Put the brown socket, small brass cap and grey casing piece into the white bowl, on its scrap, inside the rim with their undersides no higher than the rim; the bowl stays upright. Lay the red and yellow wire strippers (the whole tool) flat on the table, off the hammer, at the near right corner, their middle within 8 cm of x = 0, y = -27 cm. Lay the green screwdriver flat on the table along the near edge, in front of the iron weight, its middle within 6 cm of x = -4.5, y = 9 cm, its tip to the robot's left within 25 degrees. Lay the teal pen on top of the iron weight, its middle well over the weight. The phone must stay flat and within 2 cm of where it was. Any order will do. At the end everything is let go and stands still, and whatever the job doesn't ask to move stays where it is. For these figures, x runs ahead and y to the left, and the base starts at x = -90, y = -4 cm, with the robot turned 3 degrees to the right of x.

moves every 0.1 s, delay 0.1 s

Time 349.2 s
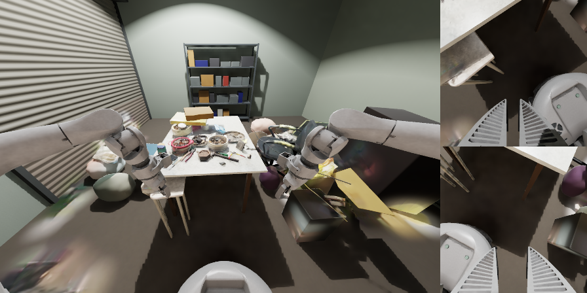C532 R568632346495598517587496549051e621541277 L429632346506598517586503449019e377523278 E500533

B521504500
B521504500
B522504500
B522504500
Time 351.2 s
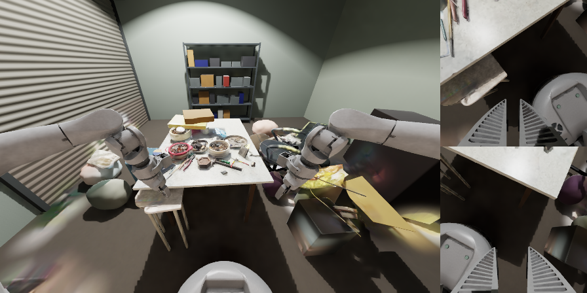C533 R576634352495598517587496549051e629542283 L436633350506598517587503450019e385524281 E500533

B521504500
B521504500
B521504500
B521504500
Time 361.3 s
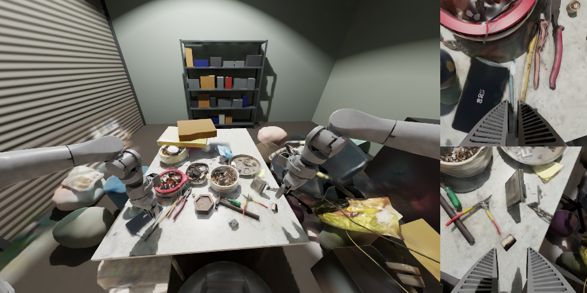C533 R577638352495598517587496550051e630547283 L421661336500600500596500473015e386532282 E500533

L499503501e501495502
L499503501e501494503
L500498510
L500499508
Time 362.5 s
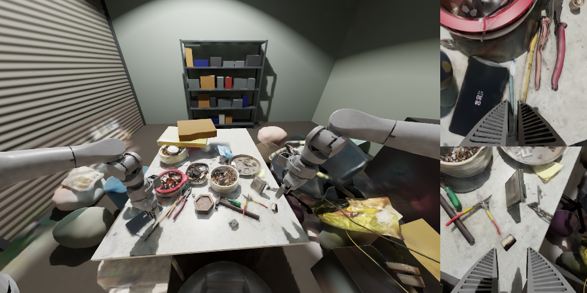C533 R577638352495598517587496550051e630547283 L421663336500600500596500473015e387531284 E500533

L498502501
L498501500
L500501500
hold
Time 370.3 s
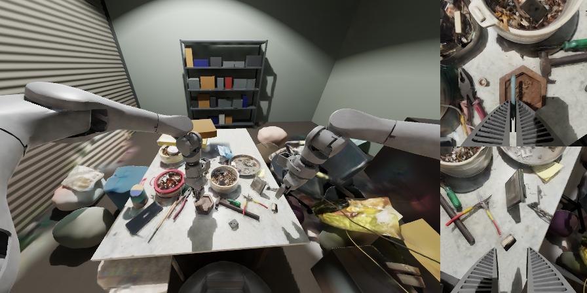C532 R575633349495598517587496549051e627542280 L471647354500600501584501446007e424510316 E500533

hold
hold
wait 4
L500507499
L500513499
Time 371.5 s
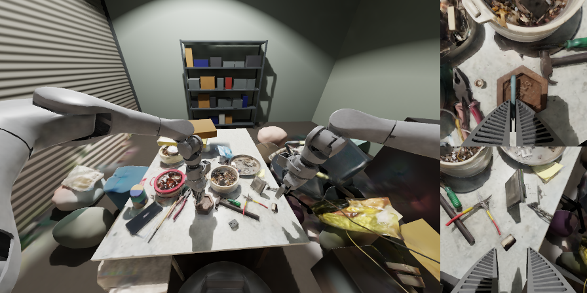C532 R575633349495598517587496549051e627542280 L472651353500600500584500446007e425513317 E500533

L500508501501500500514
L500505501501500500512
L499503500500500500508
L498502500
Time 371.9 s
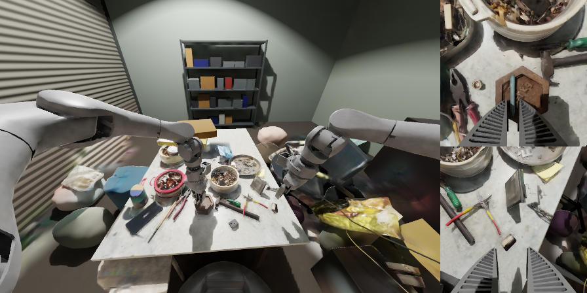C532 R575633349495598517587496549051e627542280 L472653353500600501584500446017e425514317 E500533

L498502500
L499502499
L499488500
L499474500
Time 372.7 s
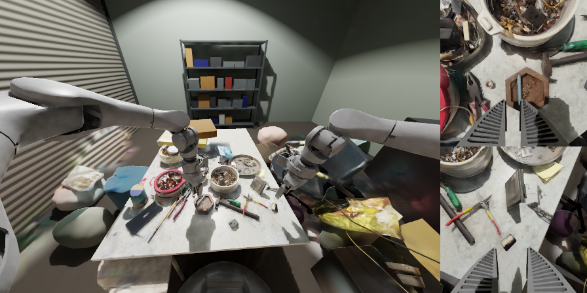C532 R575633349495598517587496549051e627542280 L469641357501600503581501441026e422508314 E500533

L490485511501505498506
L495494503e502491498
L500497501e505492500
L504495505
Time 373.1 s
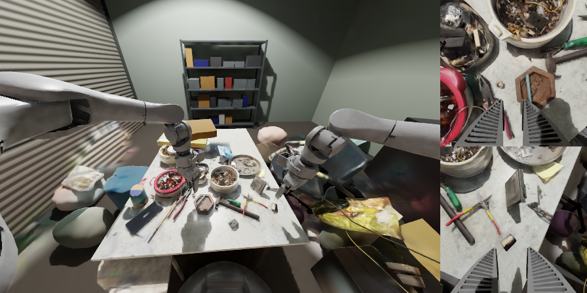C532 R575633349495598517587496549051e627542280 L464637360503600504577500436033e418505312 E500533

L504497503
L504497503
L502499501
L502499501
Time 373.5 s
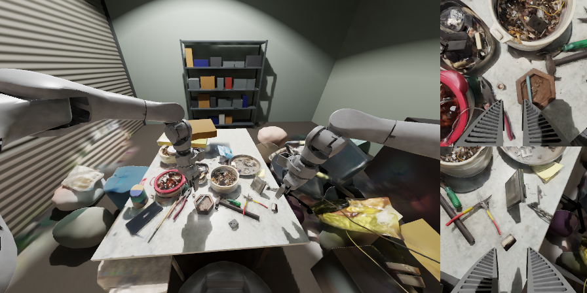C532 R575633349495598517587496549051e627542280 L465636361503600505577500436033e419504312 E500533

hold
hold
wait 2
L498505503e501502501
L494517509501501499500e504505504
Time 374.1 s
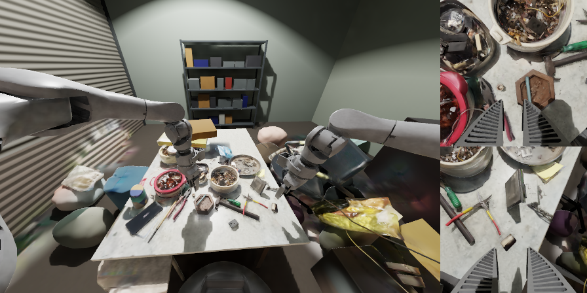C532 R575633349495598517587496549051e627542280 L465636362504600505577500436033e419504312 E500533

L488531516502503499500e506510506
L487536517502506499500e508513507
L488533514502507500500e508513507
L491523507501505500500e506509505
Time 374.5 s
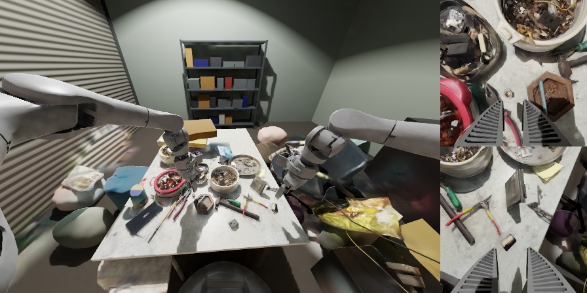C532 R575633349495598517587496549051e627542280 L461647367506600507573501432033e421507314 E500533

L496511502e503505502
L498504501
L499502500
L499502500
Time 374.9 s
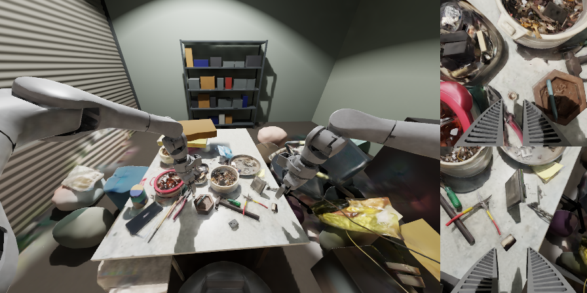C532 R575633349495598517587496549051e627542280 L459650369506600507571501430033e422509315 E500533

L499502500
L499502500
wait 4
L502503501500504500500
L503506502499508500500
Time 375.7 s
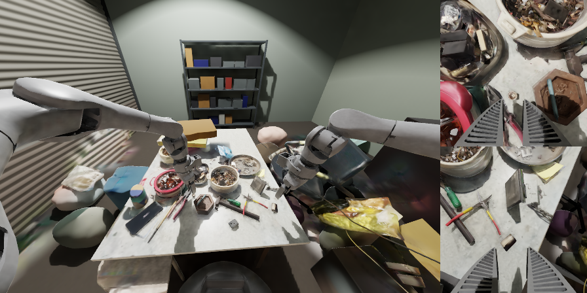C532 R575633349495598517587496549051e627542280 L459651369506600507570501429033e423509315 E500533

L503511500499506500500
L501513500
L500515499
L500516499
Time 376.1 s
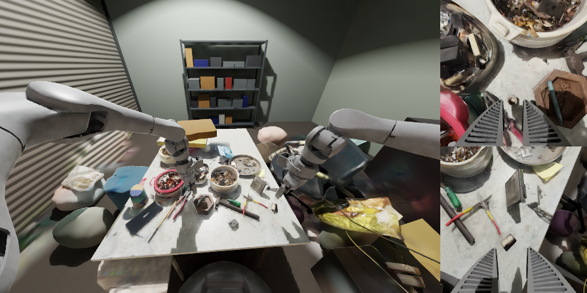C532 R575633349495598517587496549051e627542280 L460654370507600507566501424033e425511316 E500533

L500517498
L499516499
L499515499
L499513499
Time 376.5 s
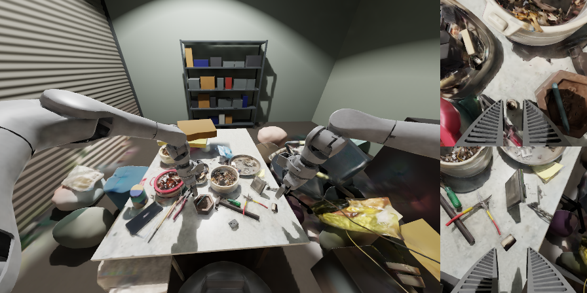C532 R575633349495598517587496549051e627542280 L461660370507600507566501424033e427515318 E500533

L498508499499500500495
L498504499499500500495
L499502499500500500492
L499502498500500500492
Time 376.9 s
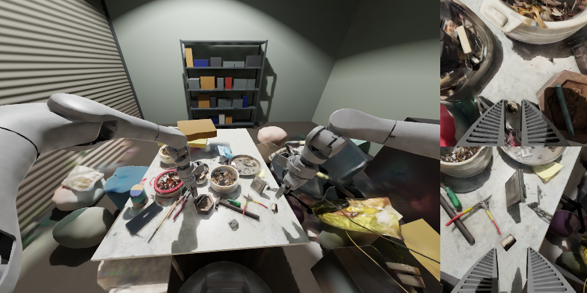C532 R575633349495598517587496549051e627542280 L461662370507600506565500424027e427516318 E500533

L498501498500500500492
L498501498500500500492
L498501499500500500492
L498501499500500501492
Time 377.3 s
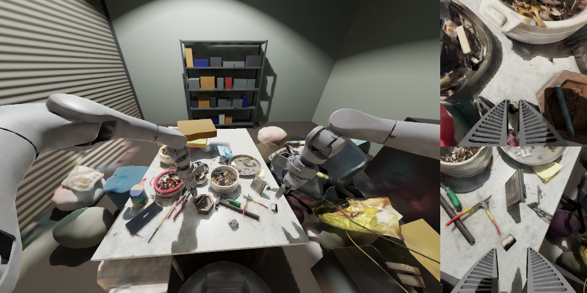C532 R575633349495598517587496549051e627542280 L461663370507600507565500424018e427516318 E500533

L498501499500500501495
L499500499499500500506
L498488497
L496477497
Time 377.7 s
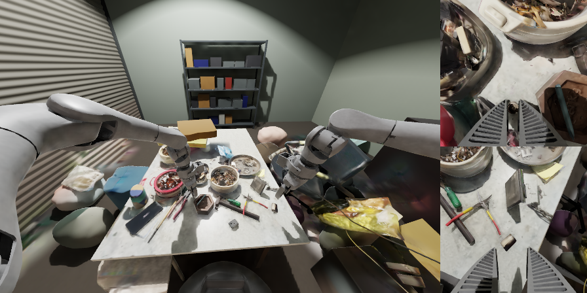C532 R575633349495598517587496549051e627542280 L461662370507600506565500424018e427516318 E500533

L499467500
L503465502
L515465511503499499500
L524467518506499498500
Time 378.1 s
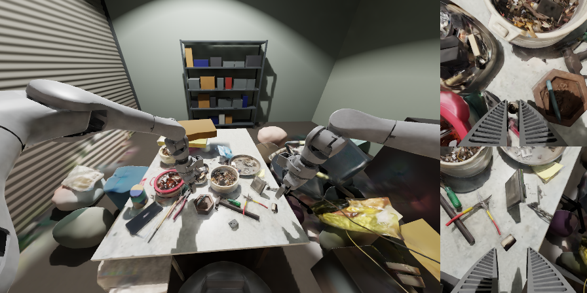C532 R575633349495598517587496549051e627542280 L461651370507600507565500424018e426509316 E500533

L529469521507500498500
L531470521506501498500
L528474519505501498500
L524477517505500498500
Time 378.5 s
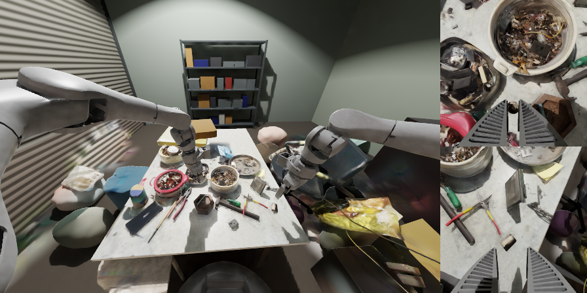C532 R575633349495598517587496549051e627542280 L472640378510598515565505425018e427504316 E500533

L514486510
L506493504
L502497501
L502497501
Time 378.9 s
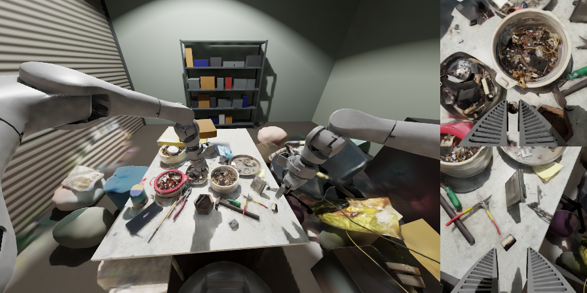C532 R575633349495598517587496549051e627542280 L477636381511598518566507425018e429503315 E500533

L502498501
L502498501
L501498501
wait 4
L505501505e507502503
L519504519502499500500e522507508
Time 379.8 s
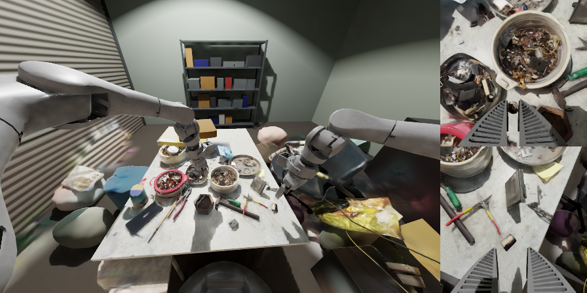C532 R575633349495598517587496549051e627542280 L477635382511598519566507425018e430503316 E500533

L537509531504500499500e539514513
L551513534505500498500e548519513
L554512529505501498500e547520510
L541510517503501498500e534516506
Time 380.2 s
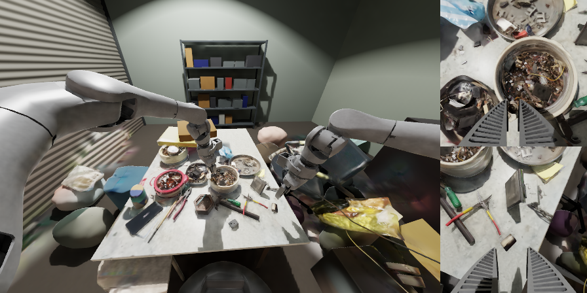C532 R575633349495598517587496549051e627542280 L491637394513596525567510426018e442506319 E500533

L520507506e516509502
L506504500
L502503499
L501503499
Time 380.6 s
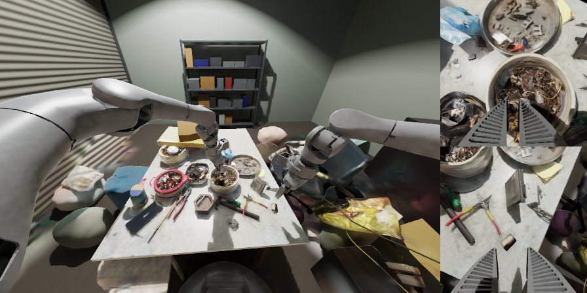C532 R575633349495598517587496549051e627542280 L498638397514595526567511426018e449510320 E500533

L501503499
L501502499
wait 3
L501507501
L501513501
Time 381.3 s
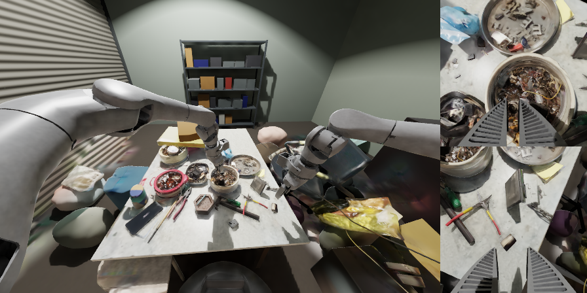C532 R575633349495598517587496549051e627542280 L499639397514595526567510426018e450510320 E500533

L500514501
L498514501
L498515502
L498514502
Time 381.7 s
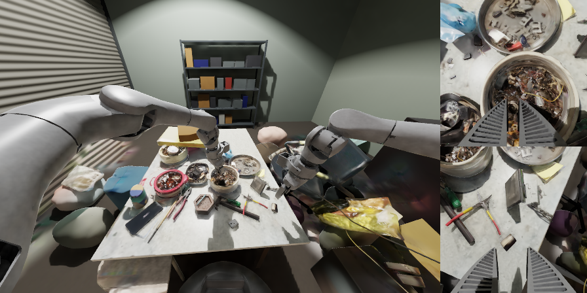C532 R575633349495598517587496549051e627542280 L500644398515595526567510426018e451513321 E500533

L499515501500500501500
L499516502
L499514501
L498511501
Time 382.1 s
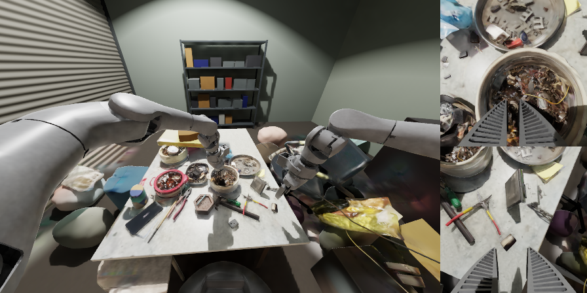C532 R575633349495598517587496549051e627542280 L500649398514595526566510426018e453517321 E500533

L498510501
L498507501501500501514
L498504501501500501512
L498502500500500501508
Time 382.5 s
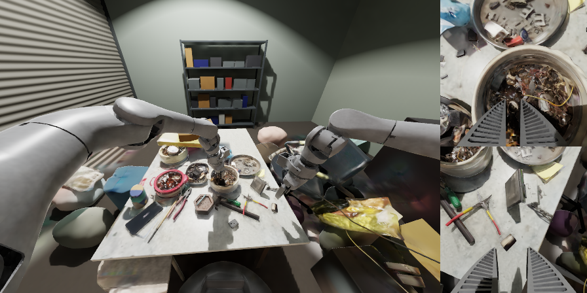C532 R575633349495598517587496549051e627542280 L500652399514595527566511426025e454519322 E500533

L497501500
L497501500
L496501500
L496487498
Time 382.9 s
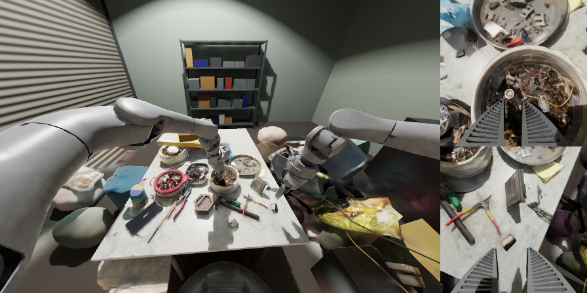C532 R575633349495598517587496549051e627542280 L500652399514595527566511426029e454519322 E500533

L496474497
L494462496
L490459494501499499500
L477460488501497499506
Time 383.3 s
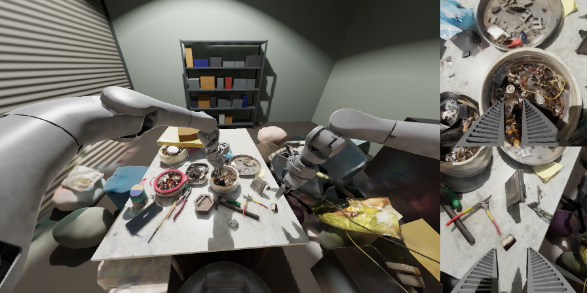C532 R575633349495598517587496549051e627542280 L498643396513595527566512426029e449512321 E500533

L466463483502496499506
L461465480502496499508
L461465479502496498506
L460465480502496498508
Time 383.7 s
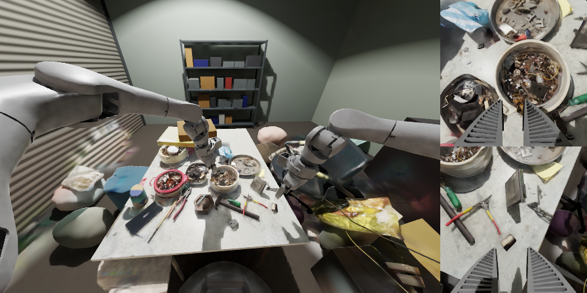C532 R575633349495598517587496549051e627542280 L486630389513595529569512429037e431501315 E500533

L459466479502495498506
L460466479503495499508
L460466478503496499506
L461466478502496498508
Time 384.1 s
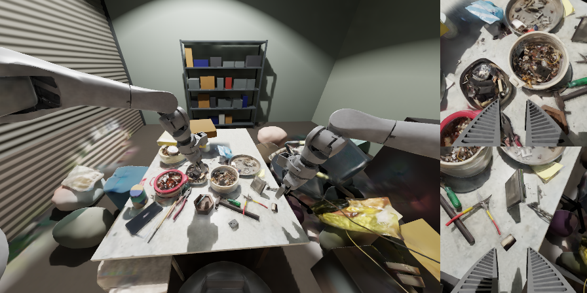C532 R575633349495598517587496549051e627542280 L471618380513594533573513433046e412494304 E500533

L460466479502495498505
L466470482502496499506
L473475484502497499500
L485485491
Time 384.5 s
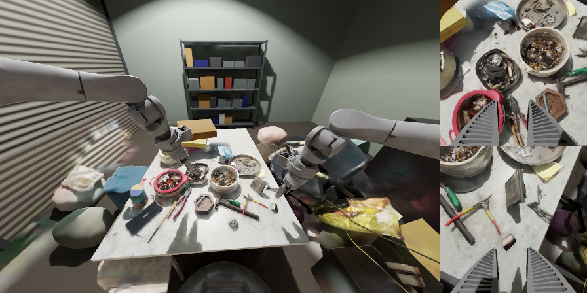C532 R575633349495598517587496549051e627542280 L457607372512593535577514437053e399491290 E500533

L494493498
L499498500
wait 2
R500504500498505500500
R499508501497510500500
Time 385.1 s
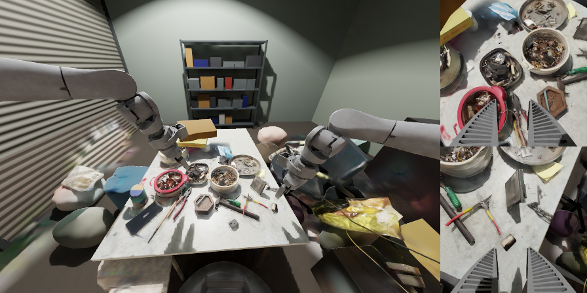C532 R575633348495599516588497548051e627542280 L454604370513592536577514438054e395491286 E500533

R499511504497515500500
R499513504497518501500
R500508504499512500500e500493502
R501509503498512500500e499491504
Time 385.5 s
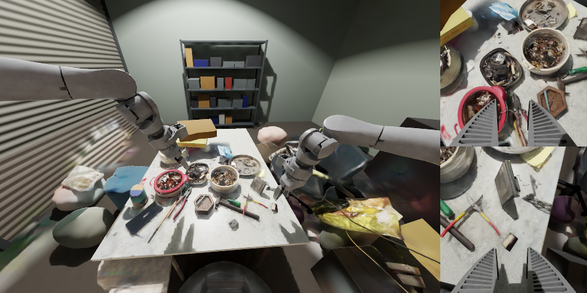C532 R575638348497599512595499531051e626543282 L454604370512592536577514438054e395491286 E500533

R498504510499514501500
R500504509500512500500
R500507503499511500500
R499510500497512500500
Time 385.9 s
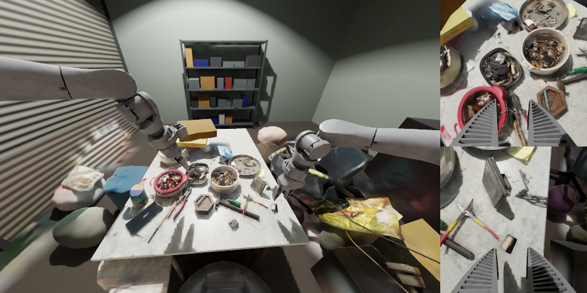C532 R574641350499599510599500515051e626541283 L454604370512592536577514438054e395491286 E500533

R500512500497513500500e497492507
R500508500498507500500e499487506
R499498511501507500500
R499501508500509500500
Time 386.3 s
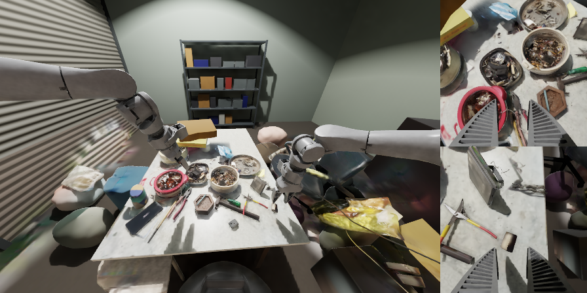C532 R574645348500600506600500501051e625539285 L454604370512592536577514438054e395491286 E500533

R500506502498509500500
R500508500498508500500e498491506
R501507500499506500500e498487505
R499498509501506500496
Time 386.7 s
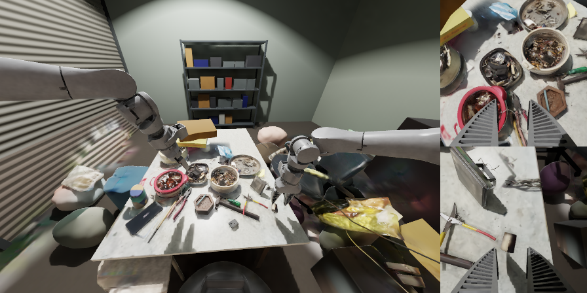C532 R574648348500600503600500490051e624538286 L454604370512592536577514438054e395491286 E500533

R499499507500506500495
R501504502499506500500
R501505501499506500500e497489506
R501506499499505500500e497486507
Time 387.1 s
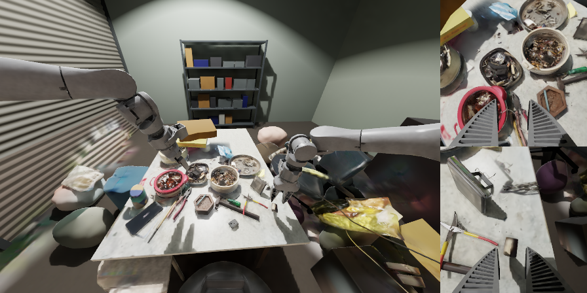C532 R574649349500600502598500482046e624535288 L454604370512592536577514438054e395491286 E500533

R499497509501504500500
R499499507500504500500
R501502503499504500500
R502503500499503500500e497490505
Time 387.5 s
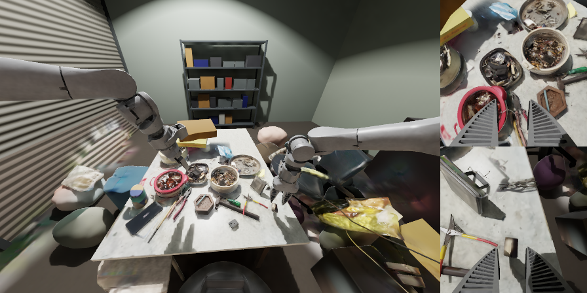C532 R574649350500600502597500477046e623532290 L454604370512592536577514438054e395491286 E500533

R501504499499503500500e497488505
R499499507501504500500
R500500506501504500500
R501503502500504500500
